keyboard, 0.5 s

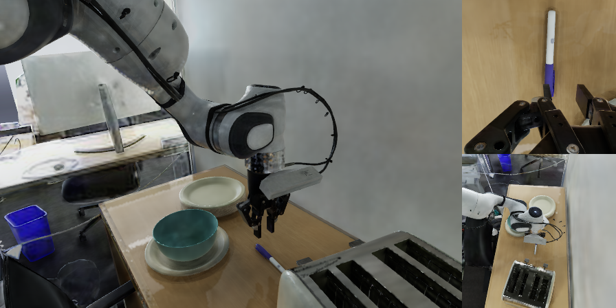R 53 436 601, -2 100 -1, -87 -2 -49, 35. Camera 525, -2 36 93, 100 6 0

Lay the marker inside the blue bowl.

> d2 f33 s2
